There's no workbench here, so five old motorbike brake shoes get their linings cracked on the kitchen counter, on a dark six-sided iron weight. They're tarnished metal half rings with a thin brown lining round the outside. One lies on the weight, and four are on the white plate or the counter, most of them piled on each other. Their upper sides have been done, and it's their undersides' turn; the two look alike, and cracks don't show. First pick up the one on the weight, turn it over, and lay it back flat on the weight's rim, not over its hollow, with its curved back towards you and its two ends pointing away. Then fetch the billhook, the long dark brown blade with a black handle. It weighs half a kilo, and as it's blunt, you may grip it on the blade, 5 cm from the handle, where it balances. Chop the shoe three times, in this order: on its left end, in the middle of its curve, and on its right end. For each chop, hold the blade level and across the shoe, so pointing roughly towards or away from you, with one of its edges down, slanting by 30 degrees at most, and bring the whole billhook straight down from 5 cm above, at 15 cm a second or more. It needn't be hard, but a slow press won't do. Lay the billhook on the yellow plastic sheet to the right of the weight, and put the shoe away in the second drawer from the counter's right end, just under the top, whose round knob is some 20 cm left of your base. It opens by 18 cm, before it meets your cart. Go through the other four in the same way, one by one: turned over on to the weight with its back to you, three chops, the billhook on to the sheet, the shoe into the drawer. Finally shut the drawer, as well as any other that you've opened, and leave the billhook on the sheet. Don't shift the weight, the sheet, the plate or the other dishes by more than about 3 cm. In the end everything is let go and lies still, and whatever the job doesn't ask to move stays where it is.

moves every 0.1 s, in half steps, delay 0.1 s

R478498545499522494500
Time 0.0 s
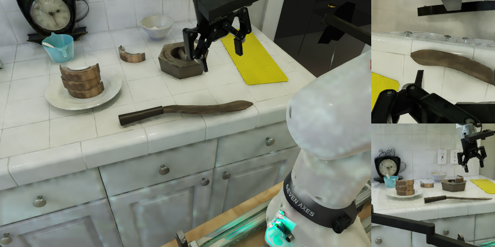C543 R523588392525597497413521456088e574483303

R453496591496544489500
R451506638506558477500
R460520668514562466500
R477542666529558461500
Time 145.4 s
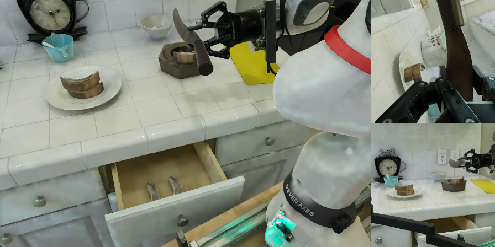C543 R502579410404508472483406529036e567482353

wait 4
R500556498
R500612498
R500660500
R500688498
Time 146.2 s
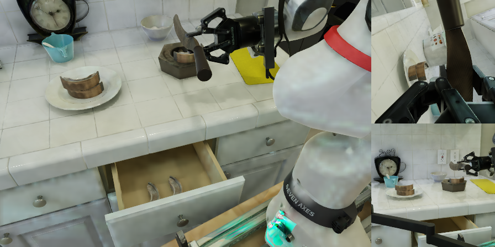C543 R502586410404509473483406530036e568484357

R498578500
R497460504502494500490
R529386517501490492463
R557338522502486490463
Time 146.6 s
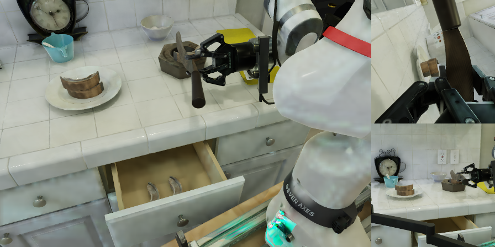C543 R502596410404503474488406532037e572489368

R574378517504484489463
R581440510504486487490
R557552500504490491490
R533636496501492494490
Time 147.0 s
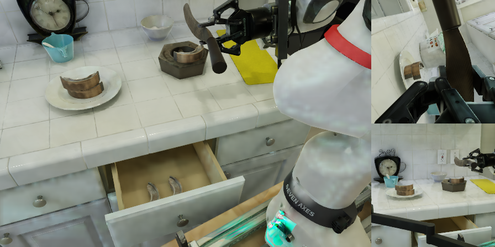C543 R511579414405507469484406529037e571485358

R513684494500492498490
R504706499500492500490
R502580502502492502490
R501450504504490503490
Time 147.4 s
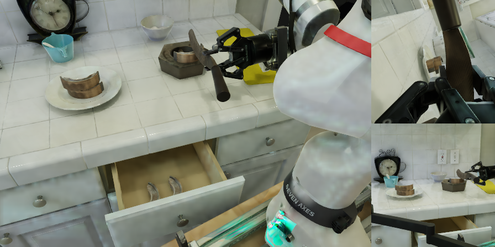C543 R513598412405506469484406530037e575490368

R522378526502488490462
R540334540504486489463
R548376539506484487464
R551440531506484487464
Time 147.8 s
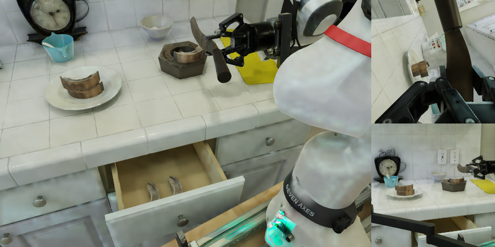C543 R515584417406503466486406530036e576490368

R538490515502488488464
R524514504499490494490
R514518498498492498490
R511514498498494498490
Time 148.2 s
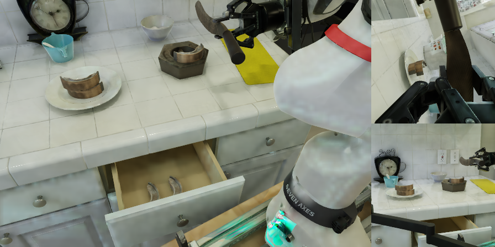C543 R520578420407508463481406528036e575487363

R510510500500494498490
R510506502500494498490
R510504502
R506504503
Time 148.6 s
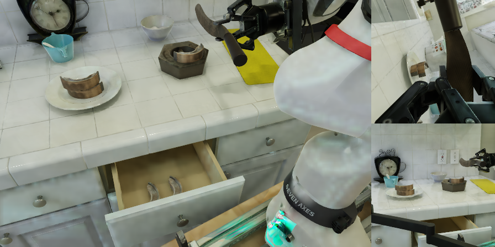C543 R520580419408508462480406528036e575488365

hold
hold
R496502497
R496500497
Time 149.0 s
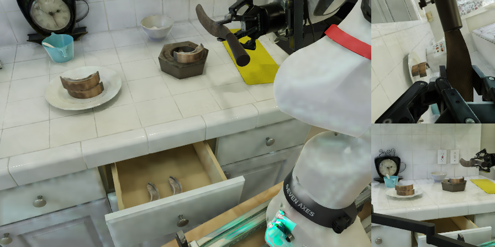C543 R521580420408508461480406528036e576489366

hold
hold
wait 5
R498552498
R498606498
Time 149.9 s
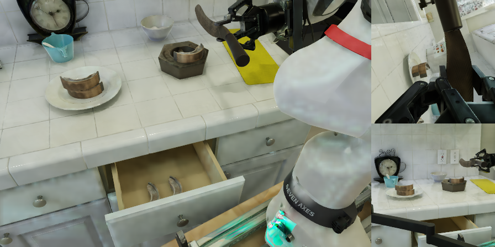C543 R521580420409508460480406528036e576489367

R498656500
R496690499
R496580501
R497458506
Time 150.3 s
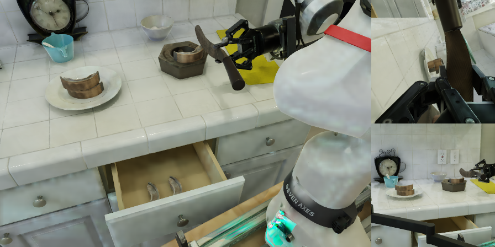C543 R521597418408508461480406528037e578494373

R503402519505506483490
R506378523512514468490
R512422526520526447490
R514476525524538431490
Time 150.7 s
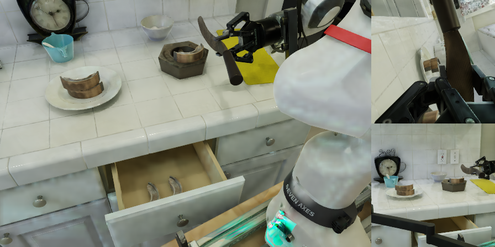C543 R522589422409513461476406526036e577492370

R524532527524544421490
R529564530521546418490
R549580543511542415490
R569586557505538414490
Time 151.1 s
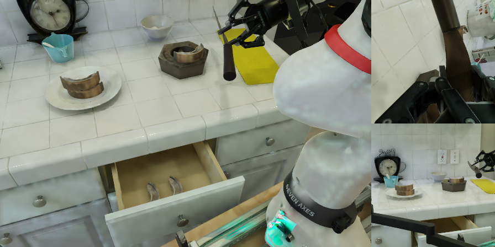C543 R526591429416550480447419523036e568482351

R596582576496524418490
R612576593489512423490
R618566612482496430490
R618562637479486437490
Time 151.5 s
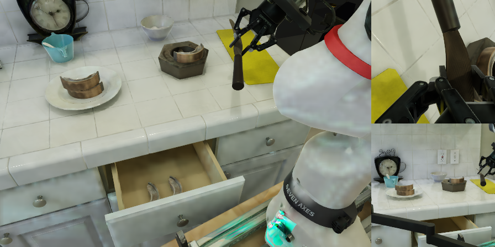C543 R540603437442580485420448531036e566482349

R602560658481476438490
R588558670481468436490
R551546670494466432490
R519534666506466430490
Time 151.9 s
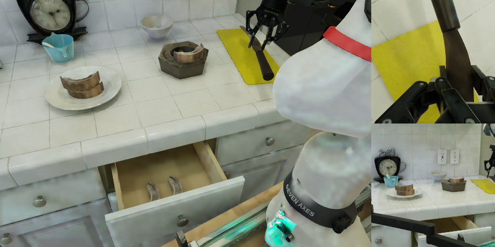C543 R557610454476593471404483522036e570489367

R489542642517472438490
R472552615522478447490
R476554579518486469490
R486556554513490484490
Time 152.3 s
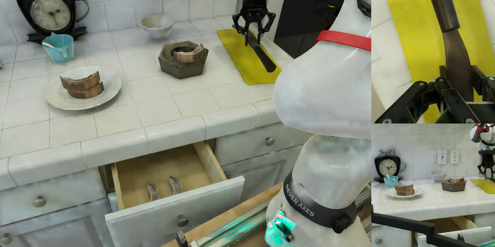C543 R558616471511596474401514509036e566498381

R497546538509494495490e483524525
R505536531509496497490e489518518
R499522528508496499490
R489512527508494501490
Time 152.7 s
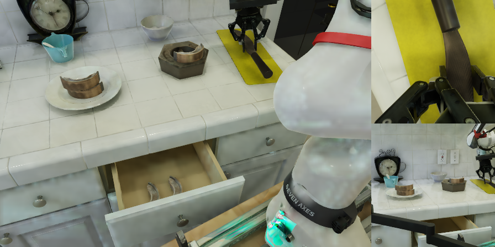C543 R558622473516595475402519508036e563501385

R486506524508494501490
R486506524508494503490
R486506524508494503490
R486506524508494503490
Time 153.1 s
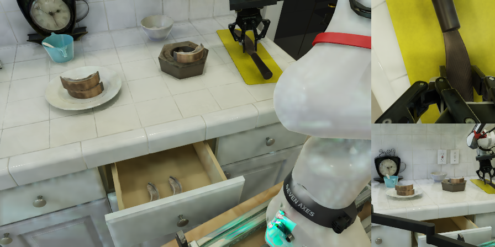C543 R558623474517596476402519508036e563502385

R489506518506494503490
R492506513
R497504506
R499502504
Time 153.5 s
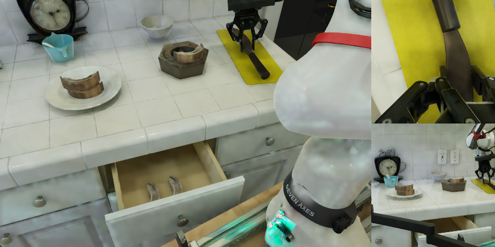C543 R557623476516596478402518507036e562502385

hold
hold
hold
hold
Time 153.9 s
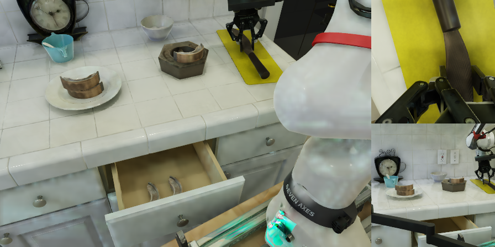C543 R556623476516596479402518506036e562502385

hold
R502502500500502500524
R502504500500502500524
R500502500500502500524
R501504496498500500517
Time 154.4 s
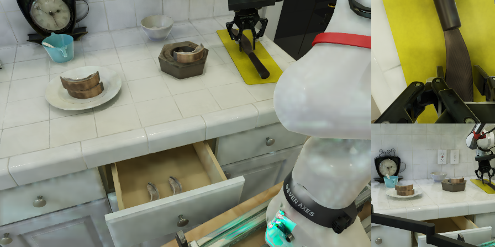C543 R557623477516597480402518506047e562502385

R490472488504504501500
R482440485510508500495
R448438474536518504495
R417448463558530506500
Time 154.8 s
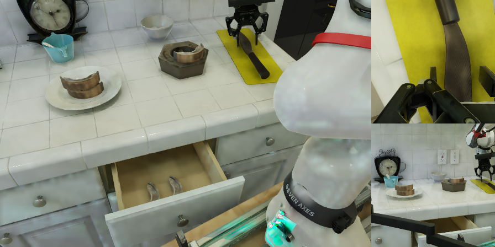C543 R556619480516597484402517508057e562500383

R382456432569534510500
R366460405569534512500
R364446387554530514500
R367432381540526517500
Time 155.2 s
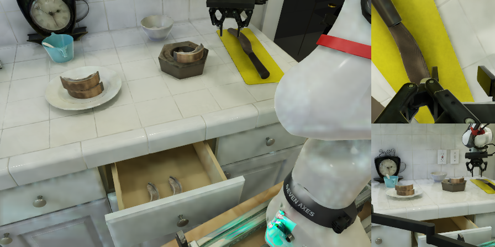C543 R538612480510598516404506526055e559490370

R380422373517528517500
R393418371501532516500
R421436352482544511500
R444458332469554505500
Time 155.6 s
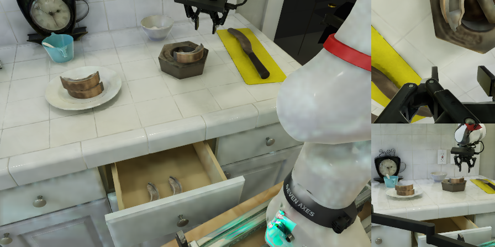C543 R516600466504596526408494538055e556483354

R474508361471544501500
R493552399480532498500
R509560437488520498500
R516550458490514498500
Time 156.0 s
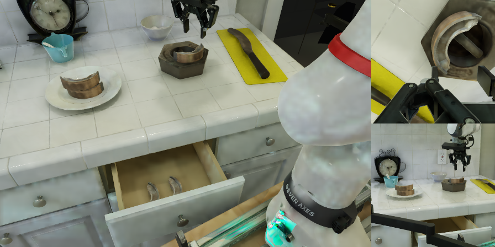C543 R509599450506599514416498554055e555481346

R509530473494510499500
R505518483498508500500
R505514483498506500500
R505514483498506500500
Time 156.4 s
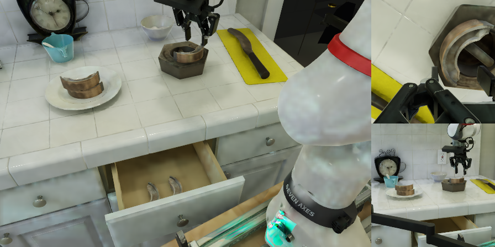C543 R510602448507599512417499556055e555481347

R505512485
R502508488
R501504494
hold
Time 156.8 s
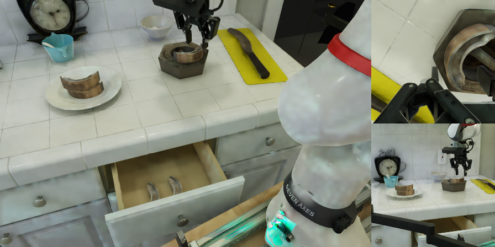C543 R511604446508599510419500558055e555481347

hold
hold
hold
hold
